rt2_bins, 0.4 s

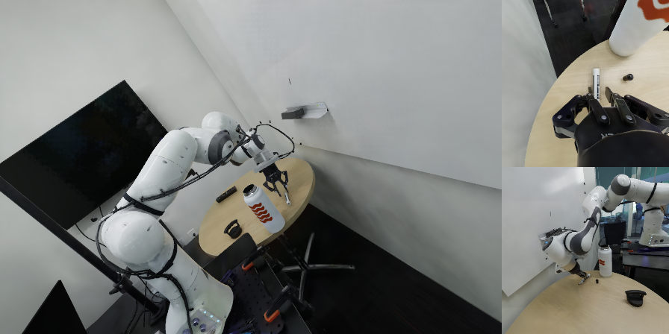R 453 418 39, -15 -43 -89, -94 33 0, 36. Camera 251 -608 654, 13 92 -36, 78 -32 -54

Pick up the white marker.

0 126 124 120 127 129 129 148
